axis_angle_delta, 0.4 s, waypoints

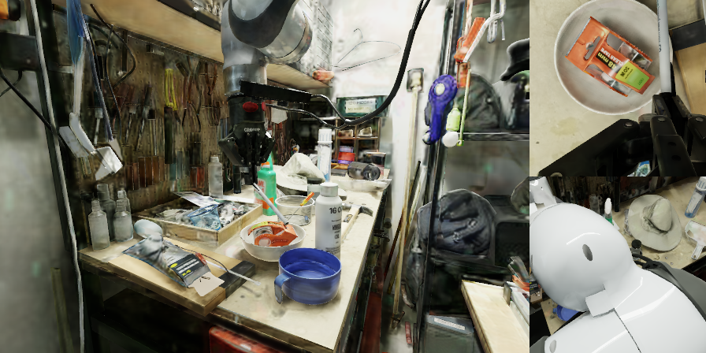R 582 27 172, -9 8 -99, 38 92 4, 9. Camera 310 480 276, 46 -87 -19, -88 -47 -1

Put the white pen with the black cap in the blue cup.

position: -5.3 8.1 -1.2; rotation: -0.06 0.01 1.00 37.0; gripper: 0.0
